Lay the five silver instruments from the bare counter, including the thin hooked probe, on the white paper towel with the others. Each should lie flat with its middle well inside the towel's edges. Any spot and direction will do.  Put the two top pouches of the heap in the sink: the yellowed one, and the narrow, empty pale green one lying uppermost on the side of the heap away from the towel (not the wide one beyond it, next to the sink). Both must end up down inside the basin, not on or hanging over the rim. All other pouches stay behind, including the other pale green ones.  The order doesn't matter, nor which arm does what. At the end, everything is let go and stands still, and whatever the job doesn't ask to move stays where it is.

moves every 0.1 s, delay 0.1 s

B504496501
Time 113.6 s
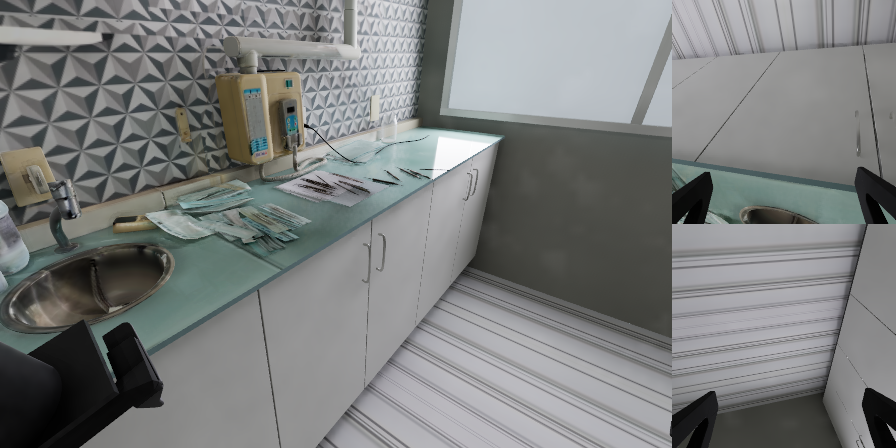C527 R579573287499594533424477561089e675546224 L452570291505593536427528438089e355549227 E500527

B507493506
B511489509
B513487509
B514486511
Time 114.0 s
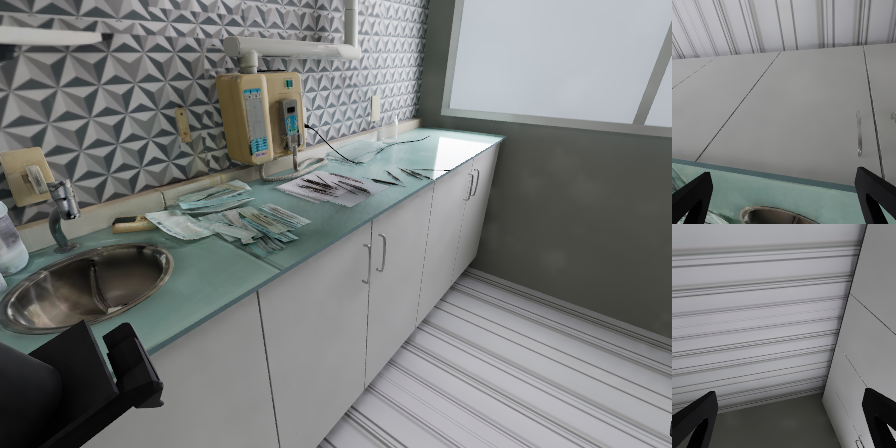C527 R579573288498594533423477560089e675546225 L453570291504593536427528437089e356549227 E500527

B514486511
B515486511
B515486511
B515486511
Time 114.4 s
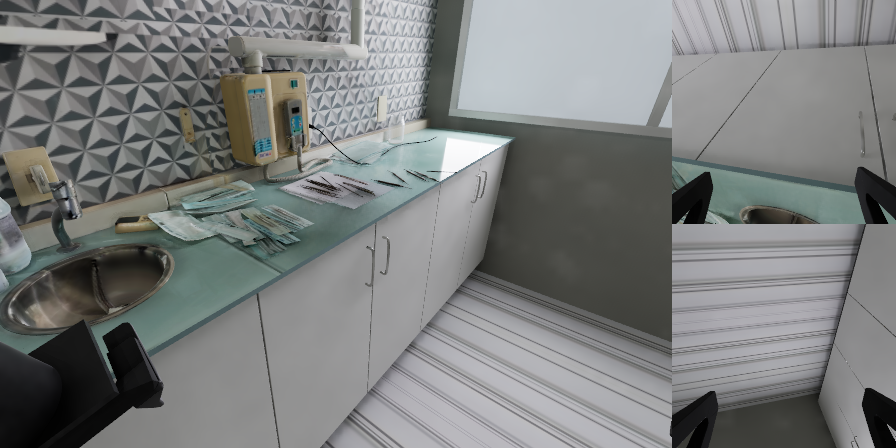C526 R577573287498594533423477560089e674546224 L451570290504593536427528437089e354548225 E500527

B514486511
B514486511
B514486511
B514486511
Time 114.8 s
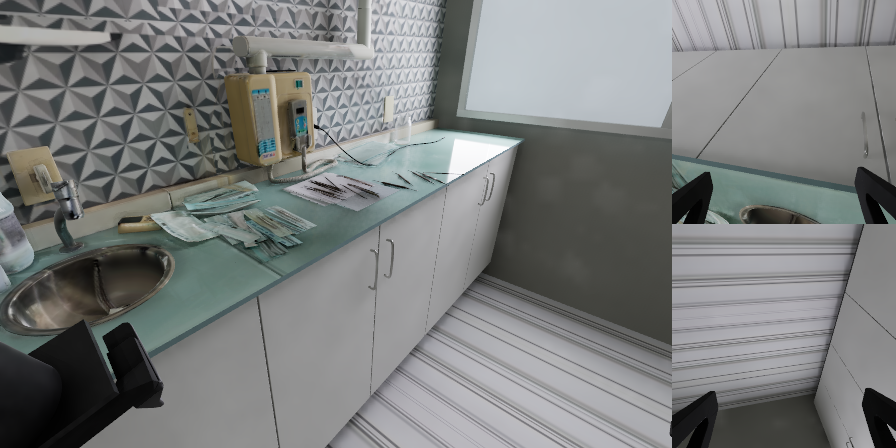C527 R579573285498594533424477560089e676547221 L453571288505593536427528437089e356549224 E500527

B514486511
B515486511
B515486510
B515486510
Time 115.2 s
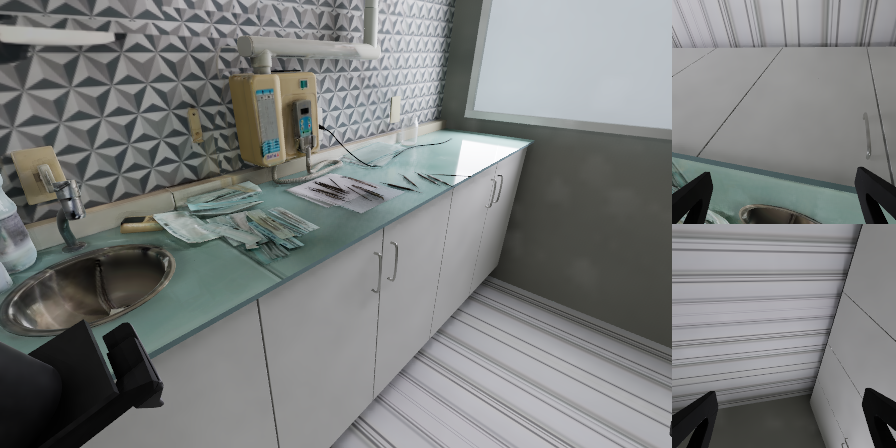C527 R580572288498594533423477560089e677545226 L454569291504593536428528437089e358548226 E500527

B514486511
B514486511
B514486511
B514486511
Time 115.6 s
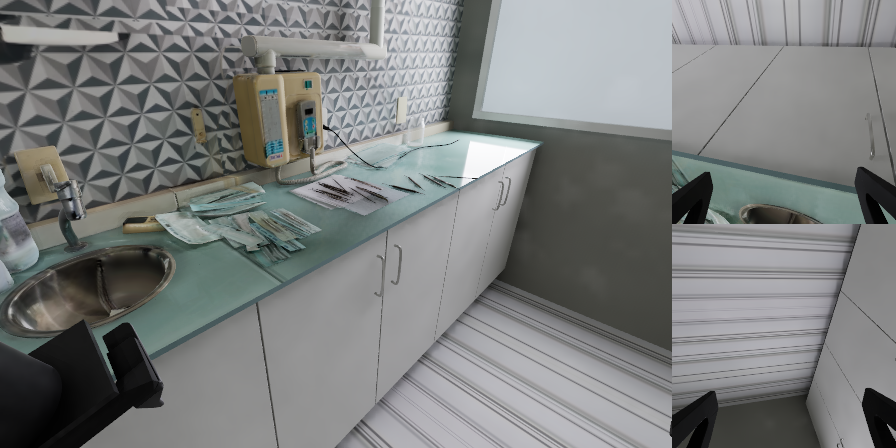C527 R580572288499594533424477561089e676546224 L453570292505593536427528438089e356548228 E500527

B514486511
B514486511
B514486511
B515486511
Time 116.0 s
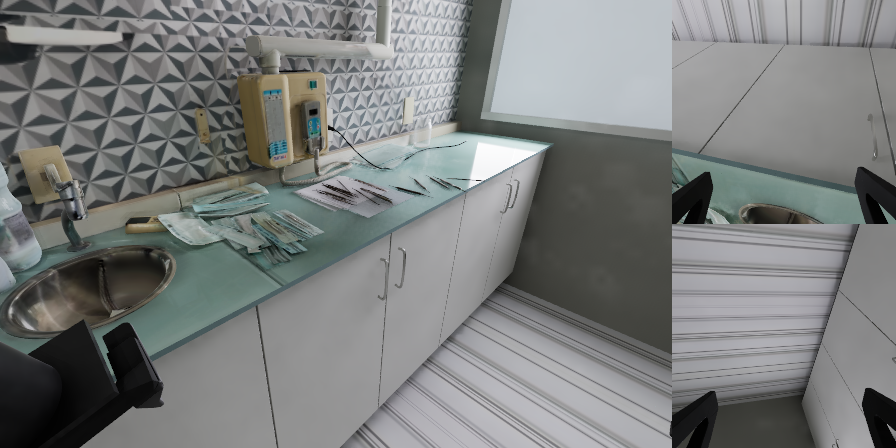C526 R578572286499594533424477561089e674546221 L452570290505593536427528438089e355548227 E500527

B515486510
B515486511
B514486511
B514486511
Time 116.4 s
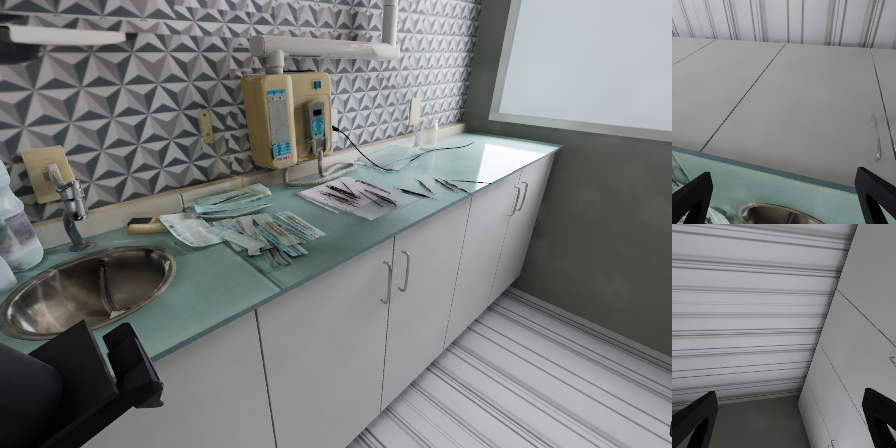C527 R579574286499594533424477561089e675547222 L453571290505593536427528438089e356549227 E500527

B514486511
B514486511
B514486511
B514486511
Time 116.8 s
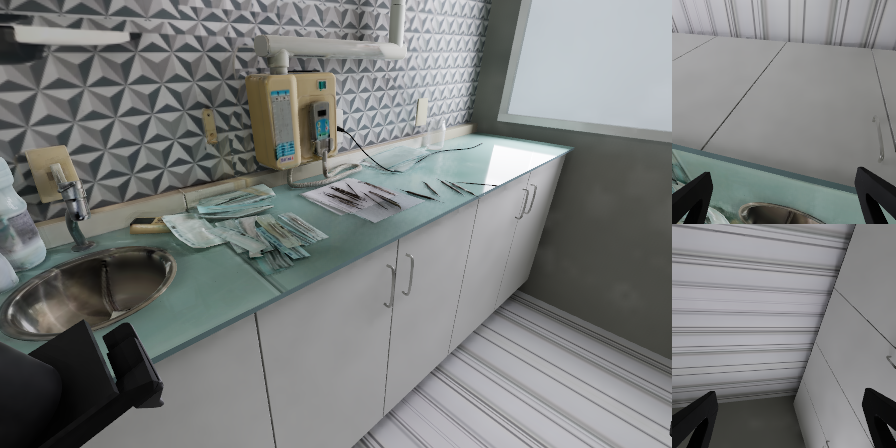C527 R579573288498594533424477560089e675546225 L453570291505593536427528437089e356549227 E500527

B514486511
B514486511
B515486511
B515486511
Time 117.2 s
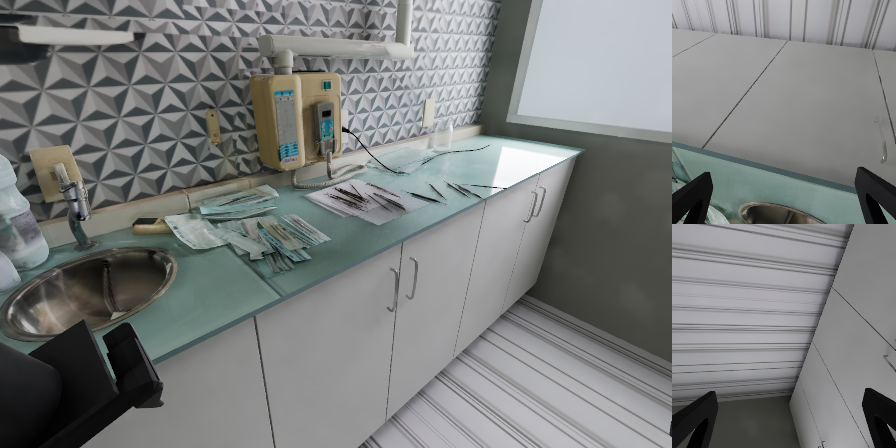C526 R583568289498594533424477561089e679541226 L456565293505593536427528438089e359544229 E500527

B515486511
B514486511
B514486511
B514486511
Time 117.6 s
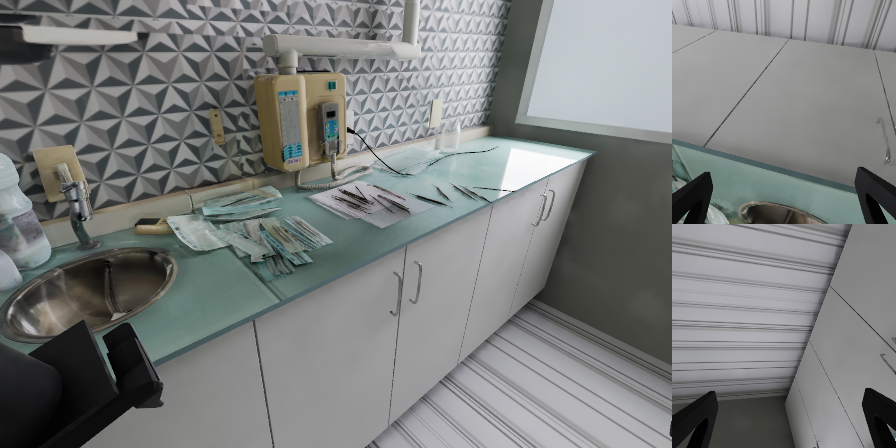C527 R579572289499594533424477561089e675545225 L453569293505593536427528438089e355548229 E500527

B514486510
B514486510
B514486511
B514486511
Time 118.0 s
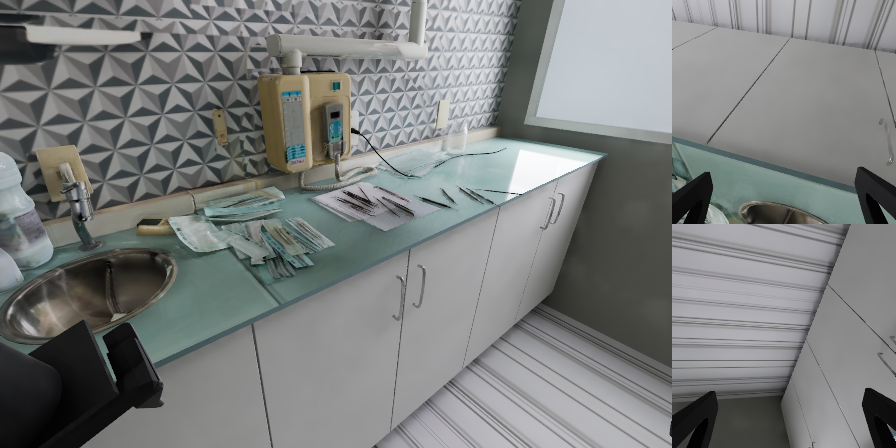C527 R578572288498594533424477560089e675546225 L452570292505593536427528438089e355548227 E500527

B514486511
B514486511
B514486511
B514486511
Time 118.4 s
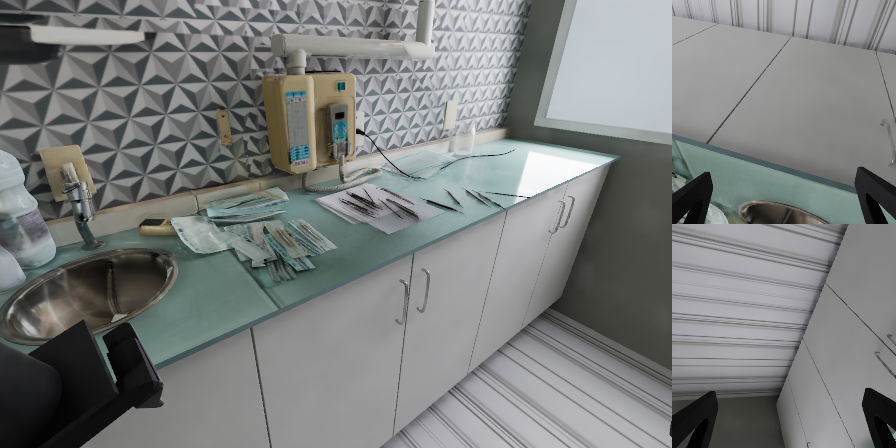C526 R578572285499594533424477561089e673545222 L451569289505593536427528438089e354548226 E500527

B514485511
B514485511
B514485511
B514486511
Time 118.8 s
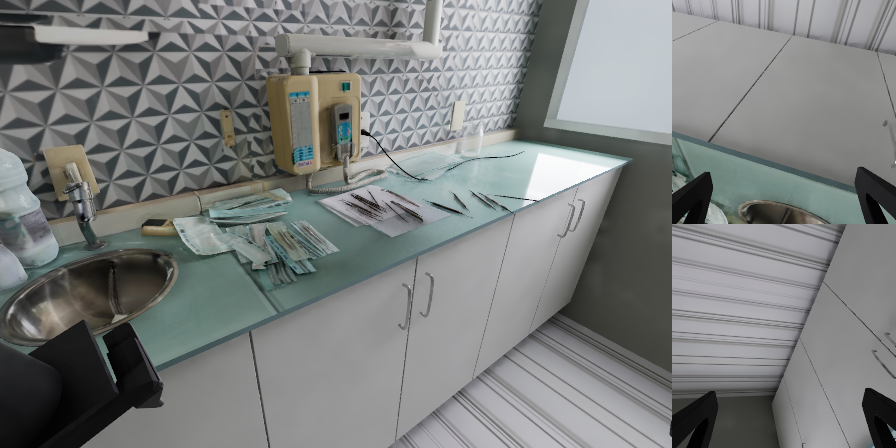C527 R579570288498594533424477560089e675543225 L452567291504593536427528437089e356545227 E500527

B514486510
B514486510
B514486511
B515486511
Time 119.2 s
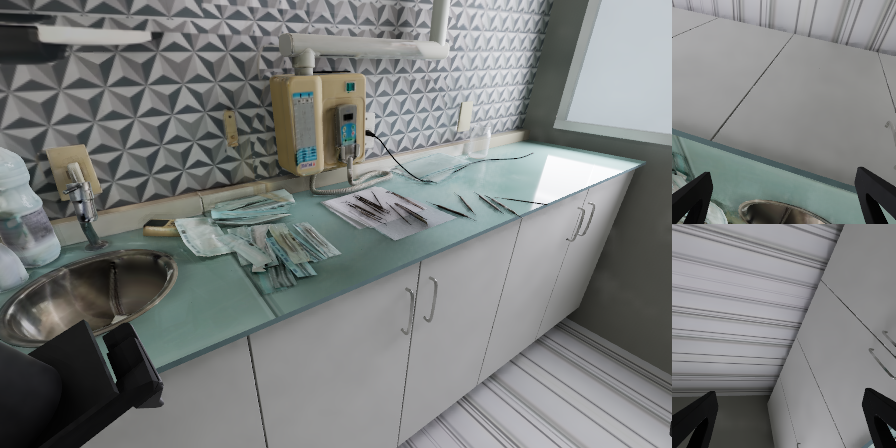C528 R579574287498594533424477561089e675547223 L452571290505593536427528438089e355550226 E500527

B515486511
B515486511
B514486511
B514486511
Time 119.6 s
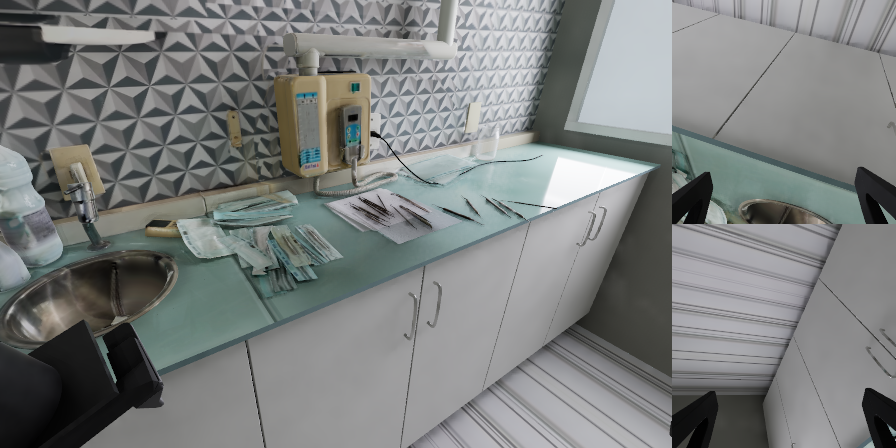C526 R576572285499594533424477561089e672546221 L450570289505593536427528438089e352548225 E500527

B514485511
B514485510
B514485511
B514486511
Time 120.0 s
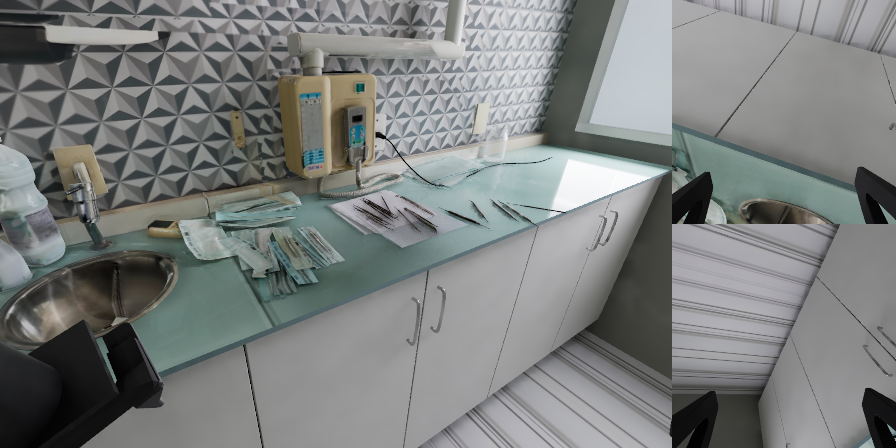C527 R583572284498594533423477560089e679545221 L456569286504593536428528437089e360547221 E500527

B514486511
B514486511
B514486511
B514486511
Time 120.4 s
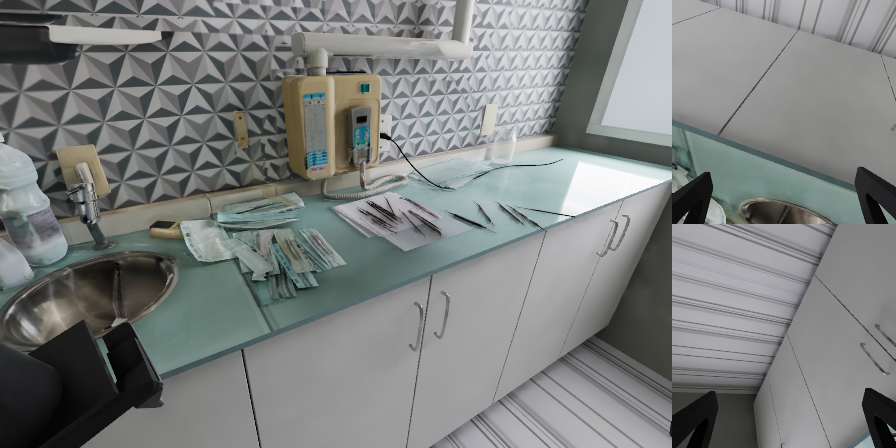C526 R580572287498594533424477561089e676546223 L453570291505593536427528438089e356548227 E500527

B514486511
B514486511
B514486511
B514485511
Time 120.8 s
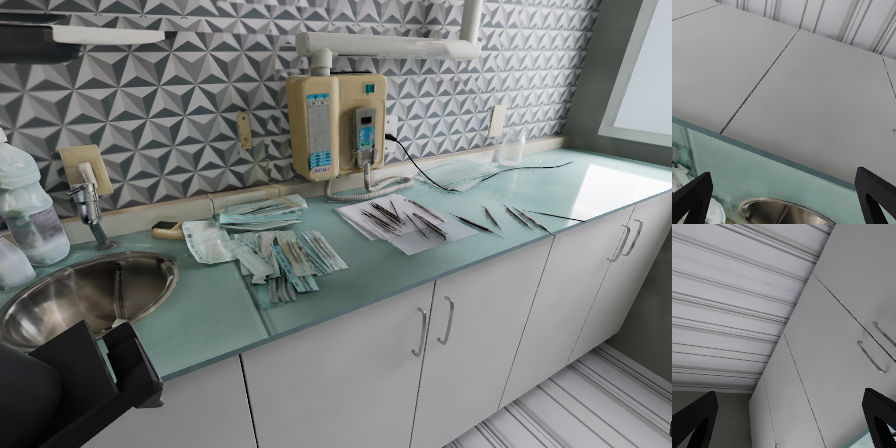C527 R577573285498594533424477561089e673546221 L451570289505593536427528438089e353548225 E500527

B514485511
B514485510
B514486510
B514486511
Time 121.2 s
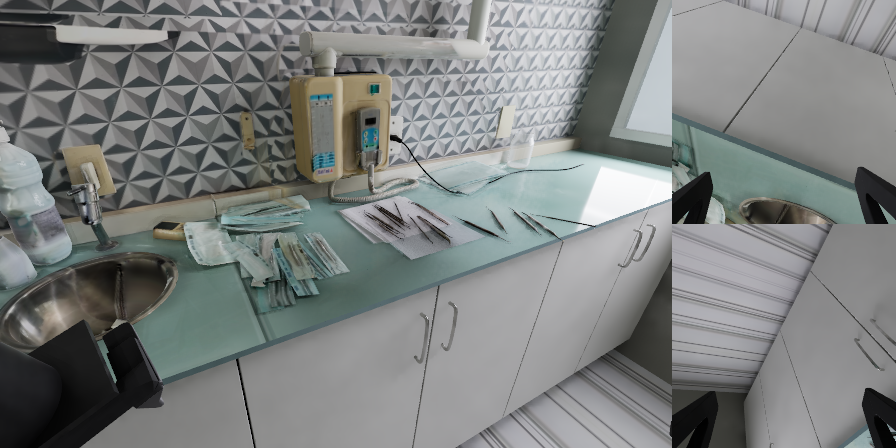C526 R579571287498594533424477561089e675544223 L453568290505593536427528438089e356546226 E500527

B514486511
B514486511
B514486511
B514486511
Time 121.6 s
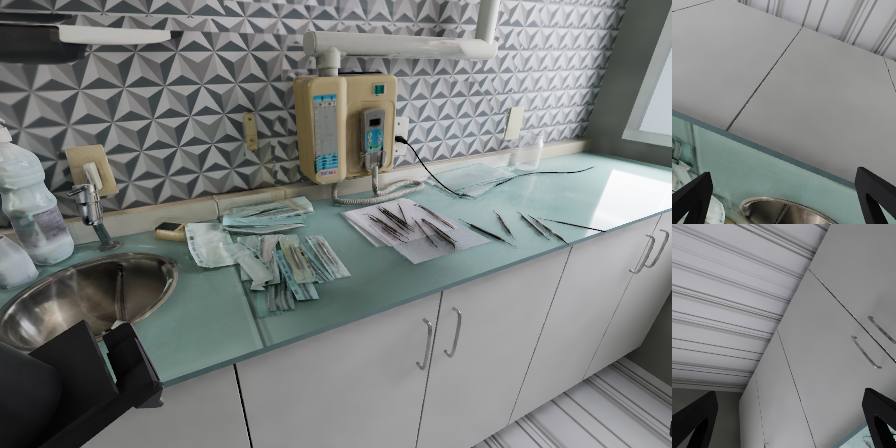C527 R577573284499594533425477562089e672546219 L451570290505593536426528439089e353548228 E500527

B514486511
B514485511
B514485511
B514485511
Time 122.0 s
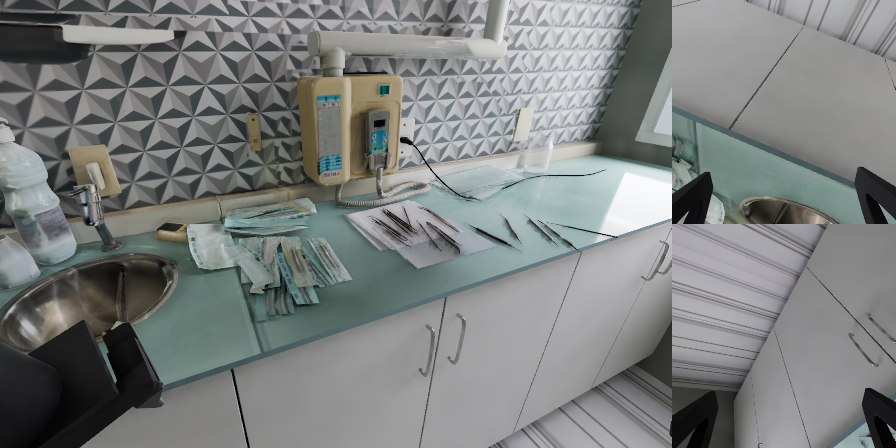C526 R576574288498594533424477561089e672547224 L450571292505593536427528438089e353549228 E500527

B514486510
B514486510
B513486510
B513486511
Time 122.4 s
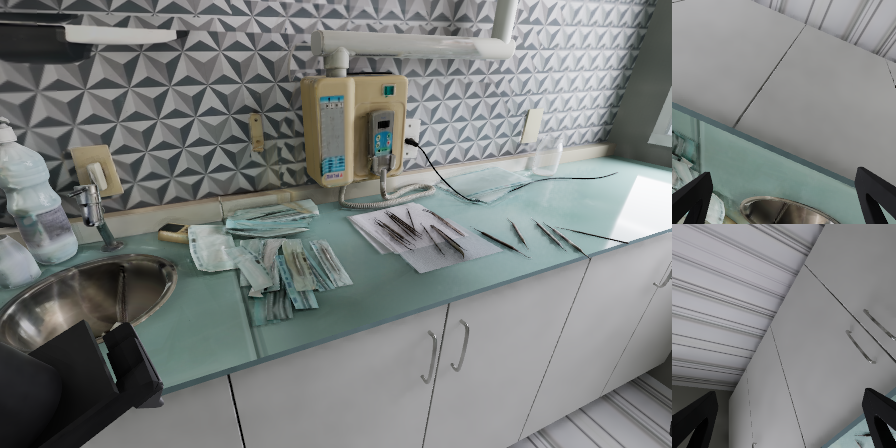C526 R580572287498594533424477561089e676545223 L453570291505593536427528438089e356548227 E500527

B513486511
B514486511
B514486511
B514485511
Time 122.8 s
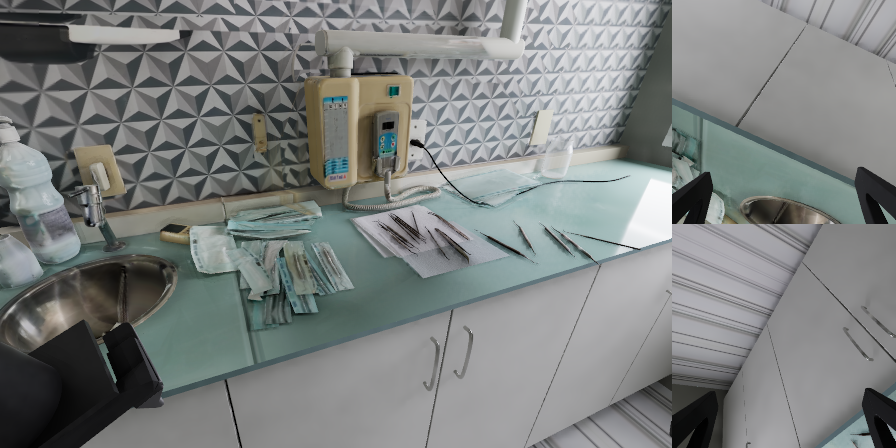C526 R578571289498594533423477559089e675544227 L452568291504593536428528436089e356546225 E500527

B514485511
B514485511
B514486511
B514486511
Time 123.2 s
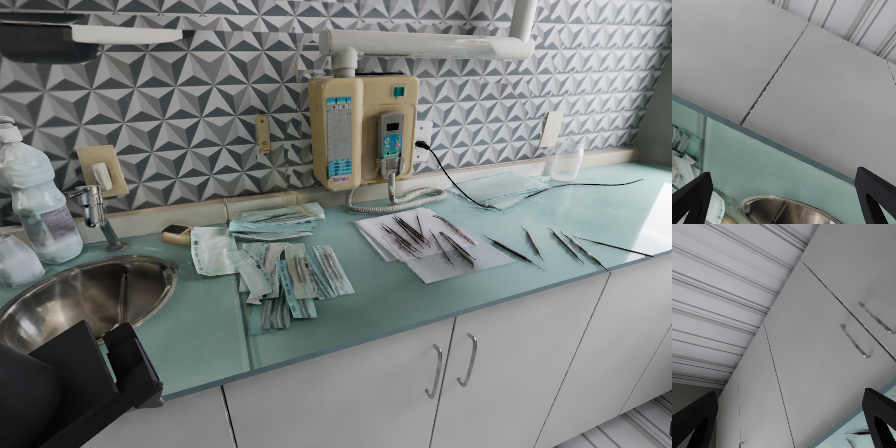C526 R580574290498594533424477561089e676547226 L454571294505593536427528438089e357549230 E500527

B514486511
B514486511
B514485511
B514485511
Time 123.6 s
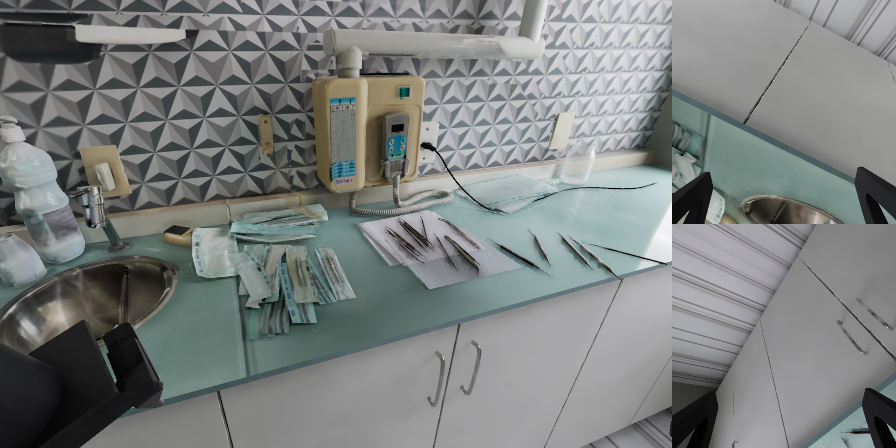C527 R578573287498594533424477560089e675546224 L452570290505593536427528437089e355548226 E500527

B514485510
B513486510
B513486510
B513486511
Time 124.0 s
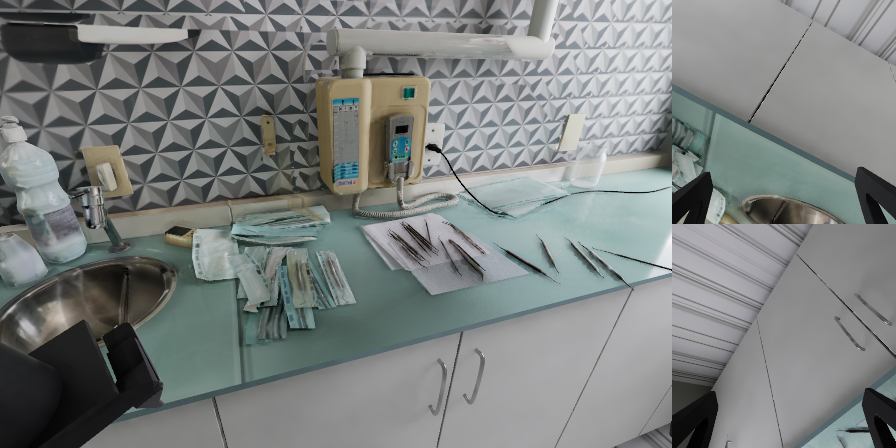C526 R582573285498594533424477561089e678546222 L456570289505593536427528438089e359549225 E500527

B514486511
B514486511
B514485511
B514485511
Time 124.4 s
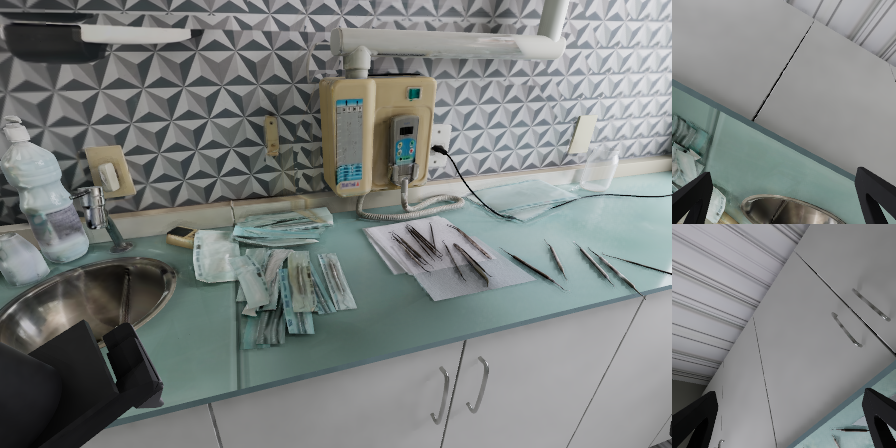C527 R580572288499594533424477561089e675546224 L453570292505593536427528438089e356548228 E500527

B514485511
B514486511
B514486511
B513486511
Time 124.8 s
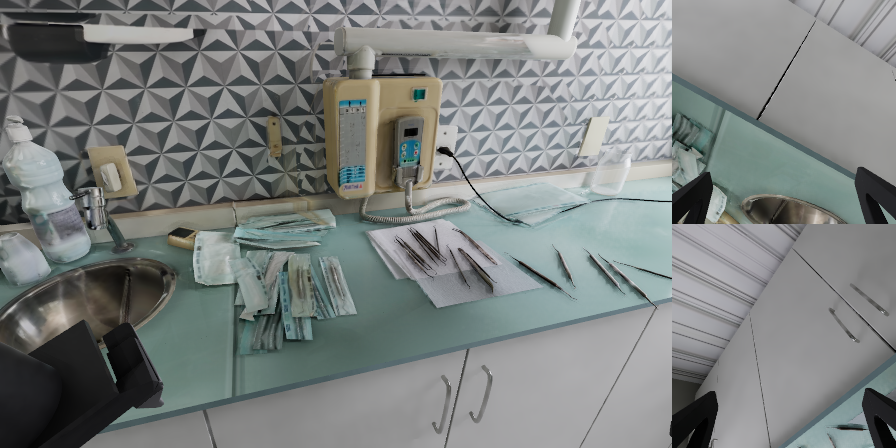C526 R581575285498594533423477560089e677549222 L455573288504593536427528437089e358551223 E500527

B513486511
B513485511
B514485511
B514485511
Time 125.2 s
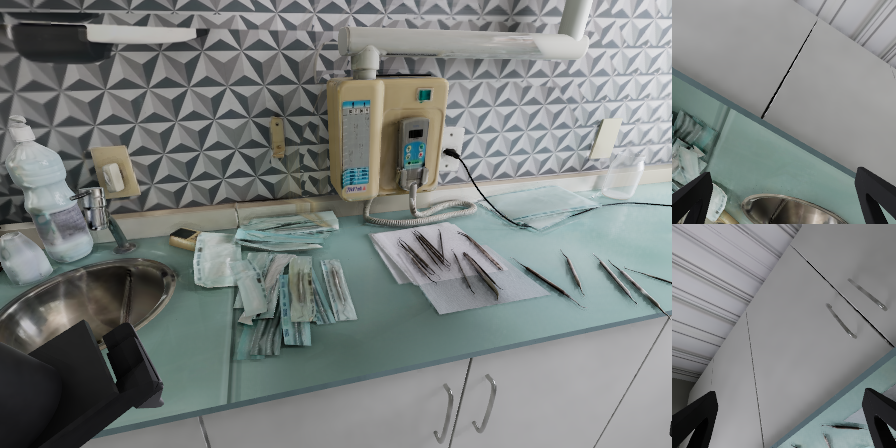C527 R583569287498594533424477561089e679543223 L457567291505593536427528438089e360545227 E500527

B514486511
B514486511
B514486511
B513486510
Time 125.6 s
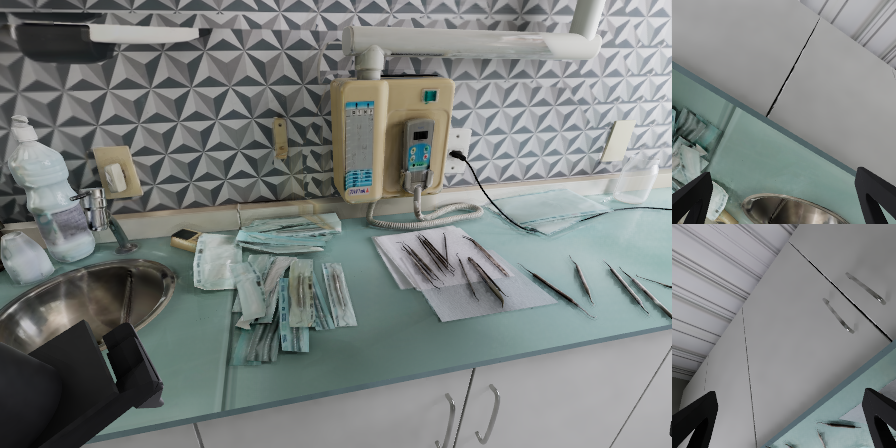C527 R580574288499594533424477561089e676547224 L454571292505593536427528438089e356549229 E500527

B513485511
B513485511
B514485511
B514486511
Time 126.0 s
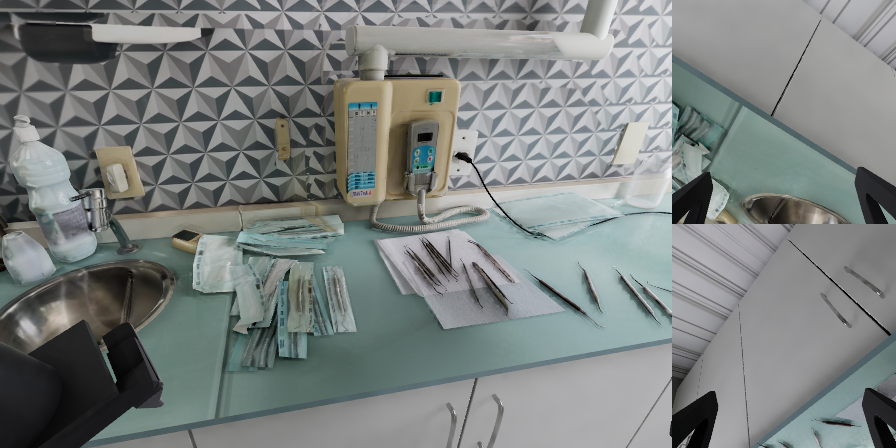C527 R580573288498594533424477560089e676546225 L453570291505593536427528437089e357548227 E500527

B514486511
B514486510
B513486511
B513485511
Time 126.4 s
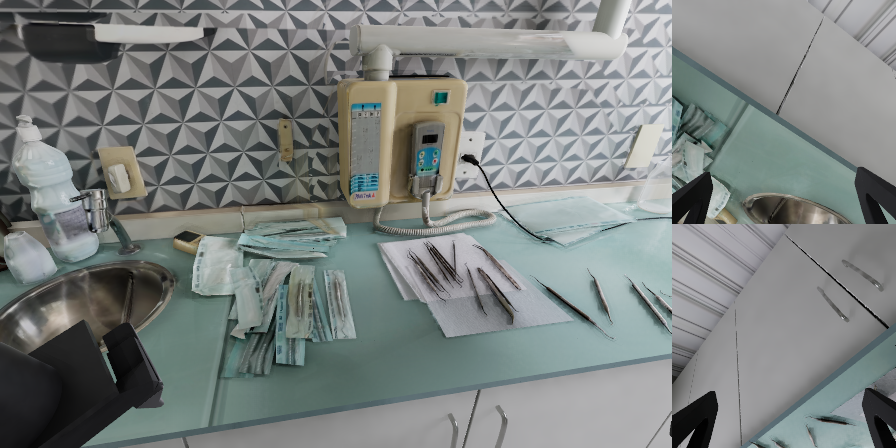C527 R580573288498594533424477560089e676546225 L454570291504593536427528437089e357548227 E500527

B513485511
B514485511
B514486511
B510489507
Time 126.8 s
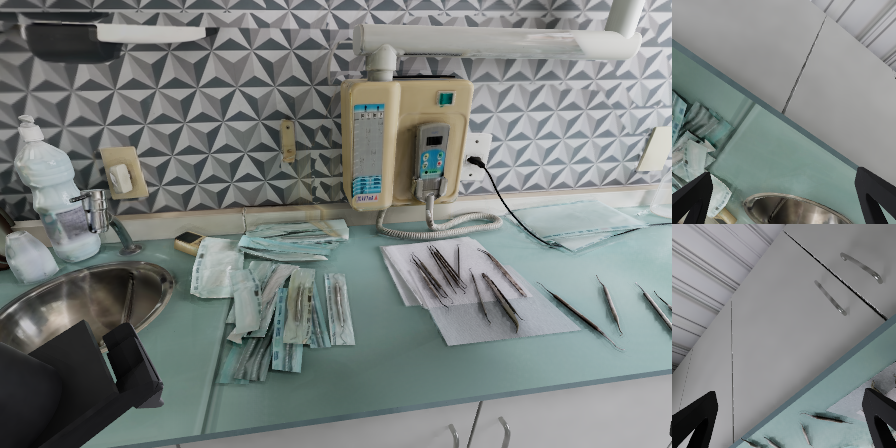C527 R580572290498594533423477560089e676545227 L453569293504593536427528437089e357548228 E500527

B506493504
B503496502
hold
hold
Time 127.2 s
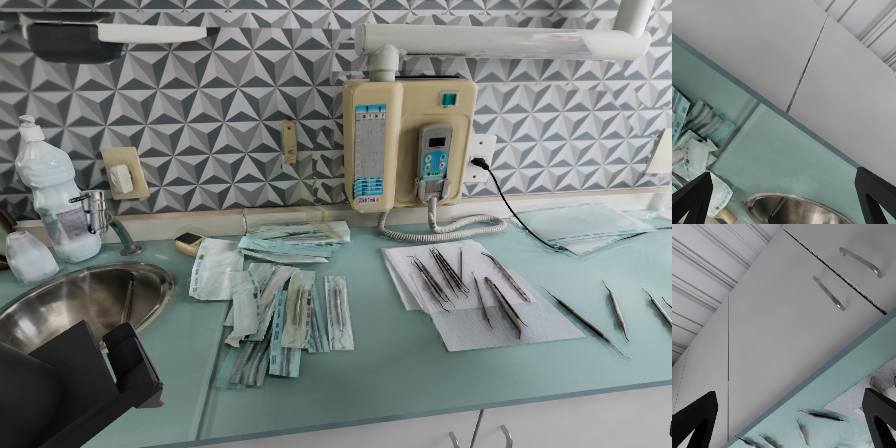C527 R577571290499594533424477561089e673544226 L451568295505593536427528438089e353546231 E500527

hold
R500499501e500499500
R501500503e500497499
R504503505e500494497
R506499510e500491496
R508493515501501499500e499485496
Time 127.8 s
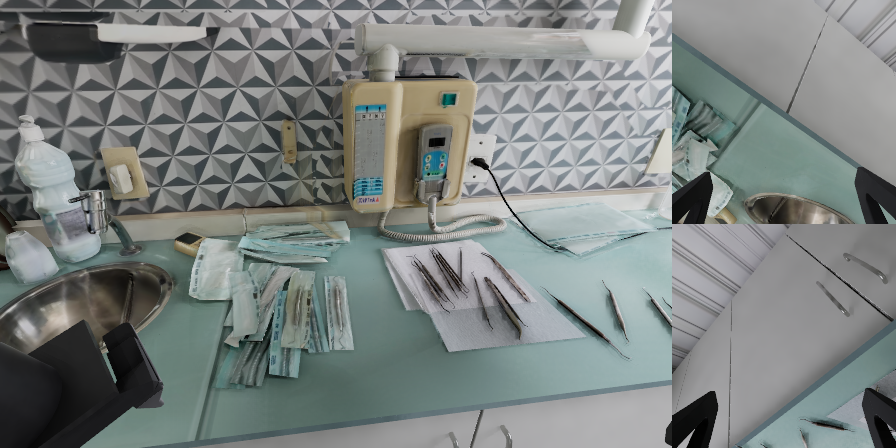C527 R577572292498595532424478561089e672543226 L451568295505593536427528438089e353546231 E500527

R510496517e499482496
R512502519e498480496
R515504521497501499500e498478495
R515501523498501499500e497476496
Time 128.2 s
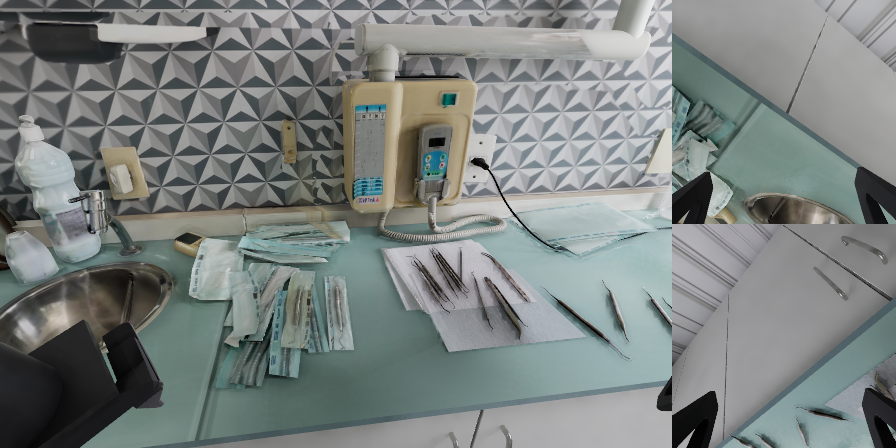C527 R581572299498595531424478562089e672537224 L451568295505593536427528438089e353546231 E500527

R517502525e496473497
R519505525497501498500e495471498
R520504526497501498500e494470500
R521505528497501498500e492468502
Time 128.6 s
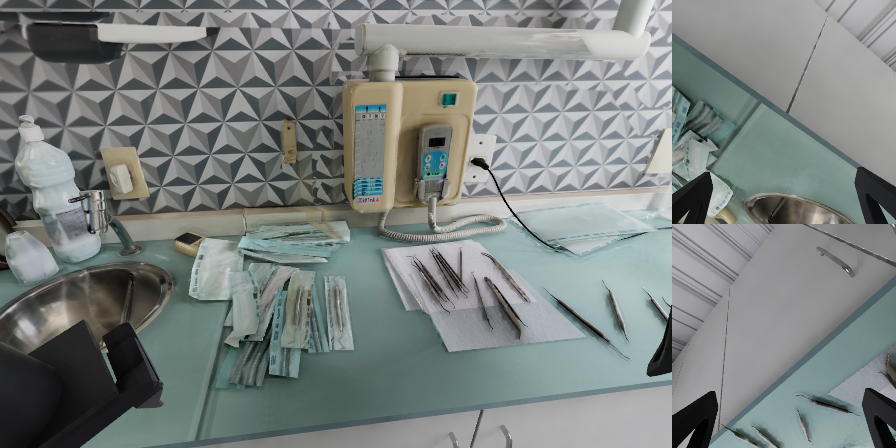C527 R588572310499596529424480562089e670527223 L451568295505593536427528438089e353546231 E500527

R523507529497501497500e491467503
R524507529498500497500e489466505
R524508529497500498500e488466506
R525507529497500497500e487466509
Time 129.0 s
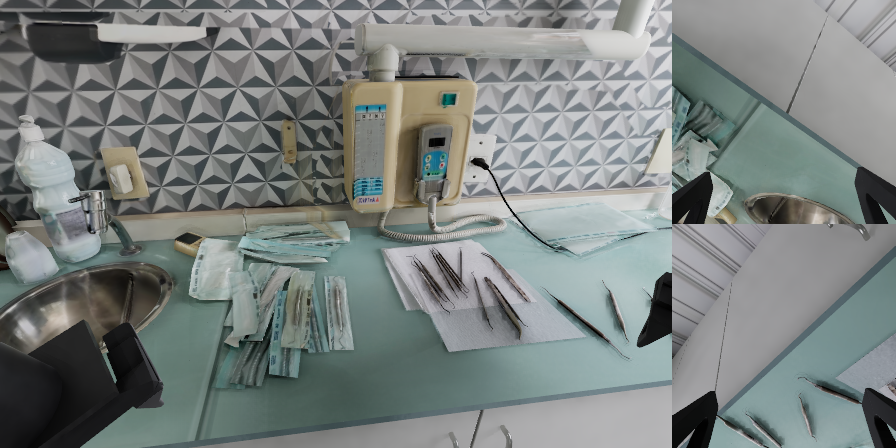C527 R597576321501597526424484563089e667515225 L451568295505593536427528438089e353546231 E500527

R525508529497499497500e485466512
R524508528498498497500e484467514
R524506528498498497500e482467516
R524507528497498497500e481469520
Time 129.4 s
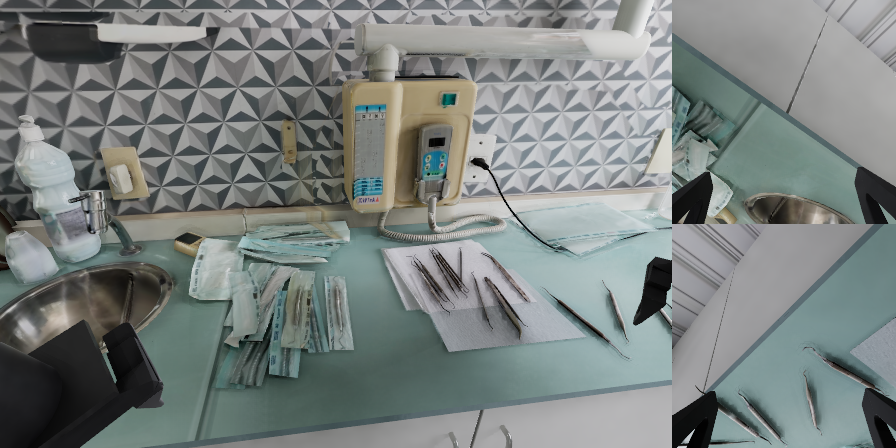C527 R606578333502597524422487561089e661503230 L451568295505593536427528438089e353546231 E500527

R522507528497498497500e479470523
R520507527497498497500e478472525
R518507526497497497500e477474526
R516506526497496497500e477477527
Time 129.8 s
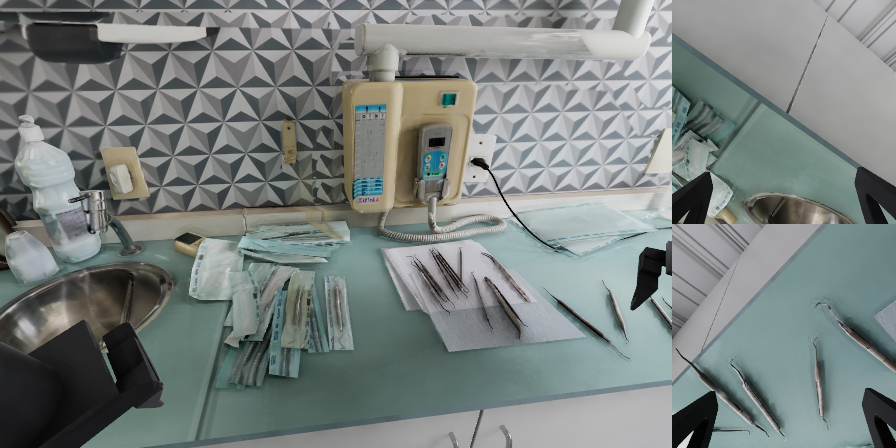C527 R615581343504598521420491559089e653493238 L451568295505593536427528438089e353546231 E500527

R514506525497496497500e476479528
R511506524497496497500e476482528
R509505522497496497500e476484528
R506505522497496498500e477486527
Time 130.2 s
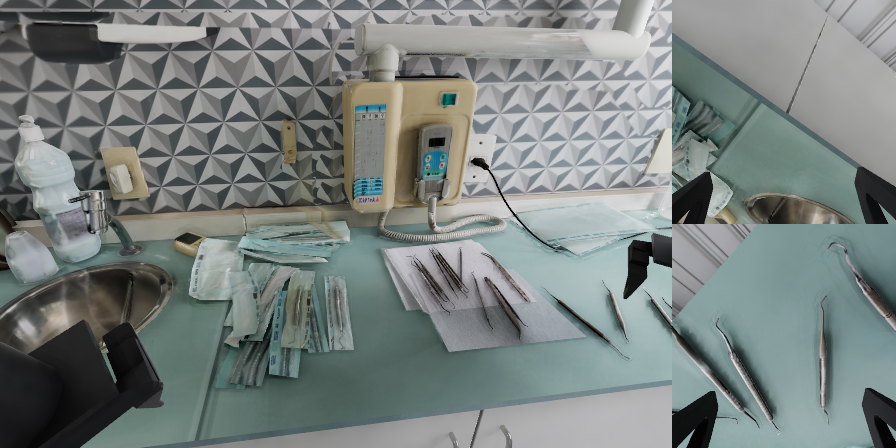C527 R620583353505598517417494555089e645486248 L451568295505593536427528438089e353546231 E500527

R505504521497496498500e477488527
R503504520497496498500e478491526
R500505518497496499500e479493525
R498504517498496499500e480494523
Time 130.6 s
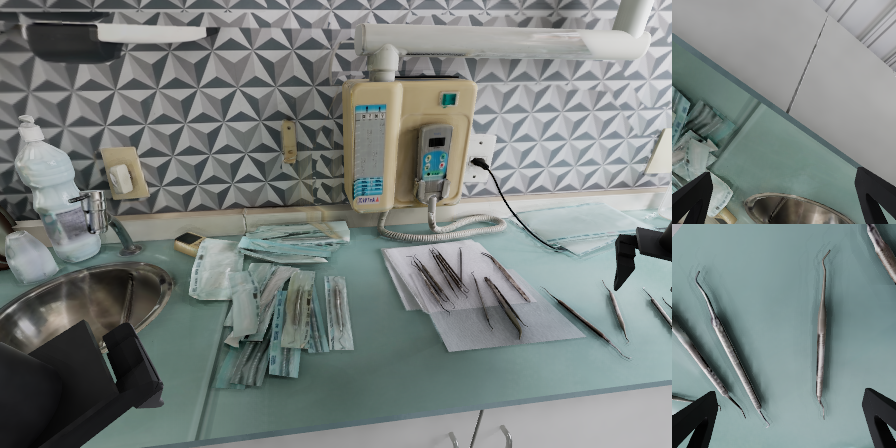C527 R622585360505599514414497551089e637482257 L451568295505593536427528438089e353546231 E500527

R498504515498496499500e482495521
R497503513498497499500e484497518
R497503512498497499500e486498516
R496503510498497500500e489499513
